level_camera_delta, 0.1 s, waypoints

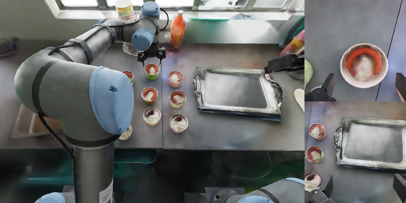R 362 335 287, 0 88 47, 100 0 0, 87. L -9 651 609, 0 100 0, 99 0 16, 88. Camera 748, -1 87 49, 100 1 0

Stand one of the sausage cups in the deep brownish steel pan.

L502504501501501500500
